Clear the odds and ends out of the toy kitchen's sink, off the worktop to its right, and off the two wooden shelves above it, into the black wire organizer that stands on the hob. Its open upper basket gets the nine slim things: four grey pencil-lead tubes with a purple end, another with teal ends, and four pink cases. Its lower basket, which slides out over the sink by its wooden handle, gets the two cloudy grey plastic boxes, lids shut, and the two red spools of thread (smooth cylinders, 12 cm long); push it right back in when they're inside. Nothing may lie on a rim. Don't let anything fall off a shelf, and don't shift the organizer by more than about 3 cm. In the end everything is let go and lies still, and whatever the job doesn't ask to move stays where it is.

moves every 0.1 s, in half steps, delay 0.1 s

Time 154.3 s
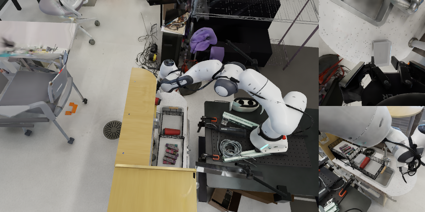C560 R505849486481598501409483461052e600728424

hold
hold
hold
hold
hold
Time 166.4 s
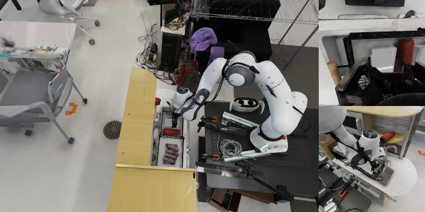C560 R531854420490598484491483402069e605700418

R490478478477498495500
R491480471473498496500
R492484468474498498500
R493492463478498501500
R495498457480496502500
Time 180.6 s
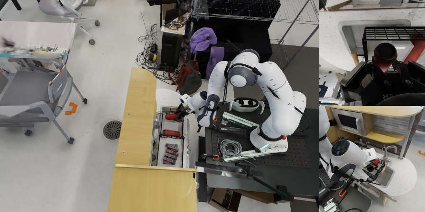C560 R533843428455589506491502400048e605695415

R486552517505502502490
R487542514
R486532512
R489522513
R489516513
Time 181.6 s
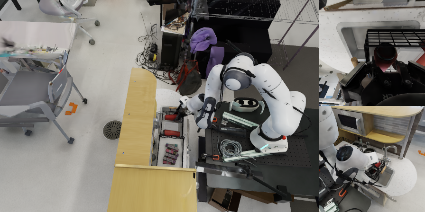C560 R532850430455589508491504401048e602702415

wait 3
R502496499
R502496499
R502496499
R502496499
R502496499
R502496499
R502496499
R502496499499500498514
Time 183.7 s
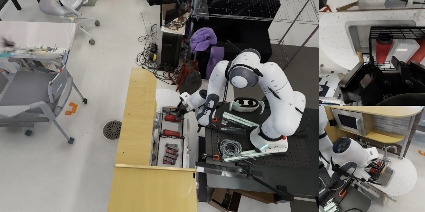C560 R534840433460591509491505401054e607692413

R506412615490502460500
R502450633489500458500
R498488642490498457500
R492554618489498458500
R485606594490498460500
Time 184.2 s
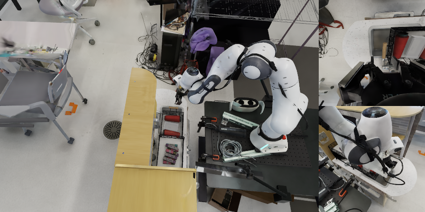C560 R536826455483598504489502401054e617682415

R483638557492496468500
R483652532496496477500
R484622504499496485500
R484584484501496490500
R485546467502498492500
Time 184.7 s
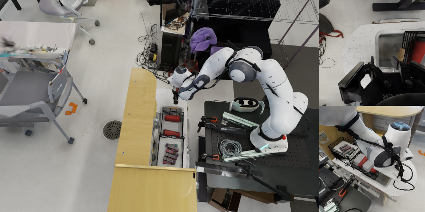C560 R535844462497600498490498401054e609697422

R487522459503500494500
R487514434500502496500
R490516407494502497500
R492518381485502497500
R493518362478502498500
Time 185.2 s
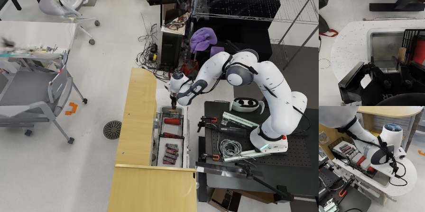C560 R532848452499600496492496400054e606699420

R495516357475504500500
R497514356473504501500
R498514358470504500500
R498514358469504501500
R499514368471504502500
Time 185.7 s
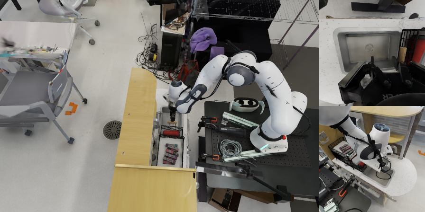C560 R529850427498598482492482402054e605699418

R497516377473502501500
R497514399482502501500
R498514417489500501500
R499512435494502501500
R501512443
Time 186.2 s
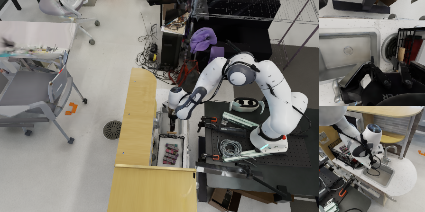C560 R528850408497595470492470405054e605700418

R500512459
R502512470
R502512478
R502510483
R503510485
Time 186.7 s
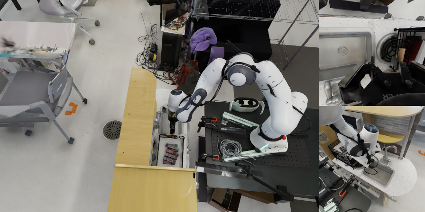C560 R528851404497595469492469405054e604700417

R503510485
R500510488
R501508493
R499506494
R499504494
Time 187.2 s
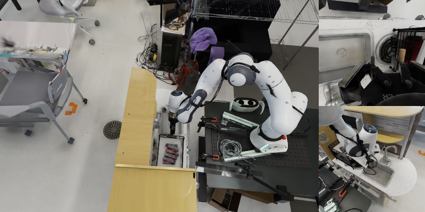C560 R528851402497595469490469405054e604700417

R499504494
R499504494
R499504494
R499504494
R499504494
R499504494
R499504494
R499504494
R500496509
R501490522
R507466542
R511440562
R520410574
R528386576
R534382566499494498500
R539388554499492498500
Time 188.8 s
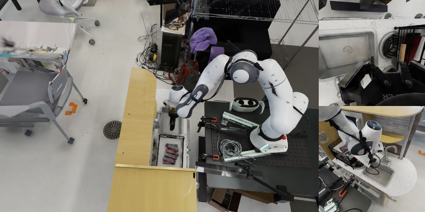C560 R528846408495595469488469406054e607697419

R538410541499492498500
R536428533499494498500
R532450526499494498500
R528464521499494498500
R524472519499494498500
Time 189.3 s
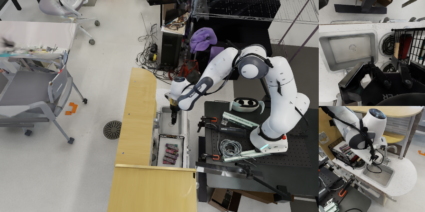C560 R530833414495595469488469406054e614687418

R521476518499494498500
R520474521499494498500
R518476520
R512482514
R507490505
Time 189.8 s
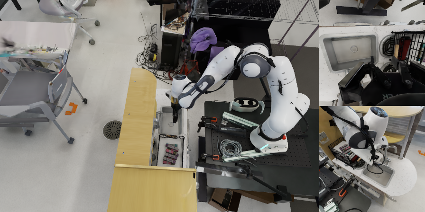C560 R532830416497595469490469406054e616686418

hold
R499502494
R496504497
R496504500
R496504502
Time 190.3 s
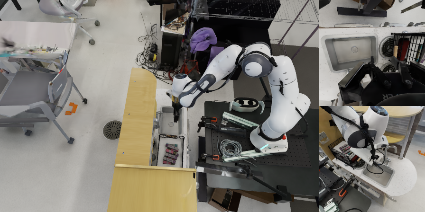C560 R533829416497595469491469406054e617684418

R496504502
R496504502
R496504502
R496504502
R496504502
R496504502
R496504502
R495504503
R495504503
R495504503
R496504502
R496504502
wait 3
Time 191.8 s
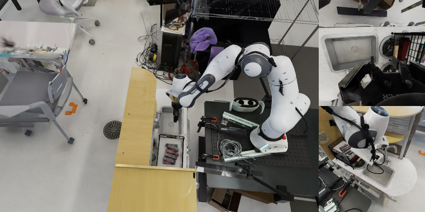C560 R533829416497595469491469406054e616685418

done
